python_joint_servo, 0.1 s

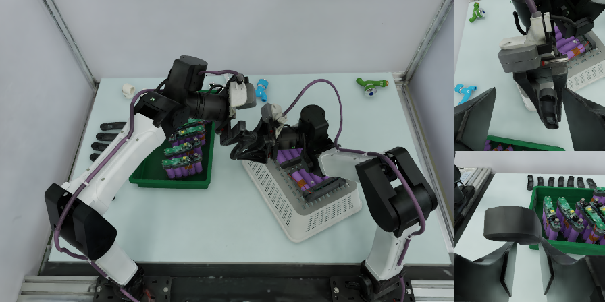R joints 25 105 55 51 -70 2, 313 18 199, -9 100 0, 100 9 -1, 26. L joints -32 94 96 -36 43 42, 323 -7 319, 15 -90 -41, -96 -4 -26, 79. Camera -177 4 963, 54 6 -84, 2 -100 -6
right.servo_j([0.431, 1.829, 0.953, 0.885, -1.220, 0.031])
right.gripper.move(0.026)
left.servo_j([-0.552, 1.641, 1.669, -0.634, 0.758, 0.730])
left.gripper.move(0.079)

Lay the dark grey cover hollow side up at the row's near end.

right.gripper.move(0.000)
left.servo_j([-0.555, 1.654, 1.617, -0.690, 0.748, 0.722])
left.gripper.move(0.080)
